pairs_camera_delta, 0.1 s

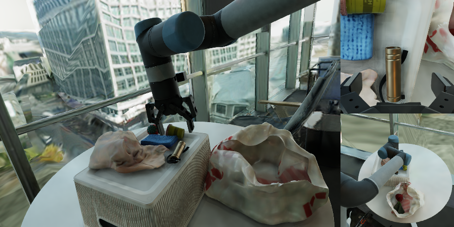R 17 51 591, 25 93 28, 92 -13 -38, 82. Camera 471, -12 -94 -33

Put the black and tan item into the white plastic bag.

position x=-2 y=+3 z=+2 rotation rx=-0.1 ry=+0.6 rz=+0.1 grip=+1
